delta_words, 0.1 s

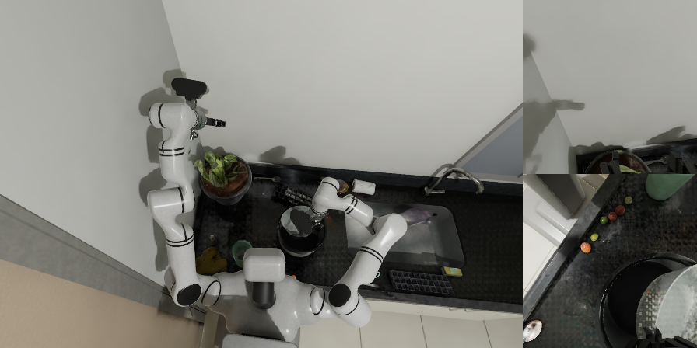R 211 1105 388, -1 100 -3, -53 2 85, 4. L -155 759 649, 15 78 61, 97 -1 -23, 62. Camera 1358, 1 86 50, 100 -2 0

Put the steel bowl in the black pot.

R right 21 down 21 near 2 tipnear 2 cw 1 tipright 1 close 4
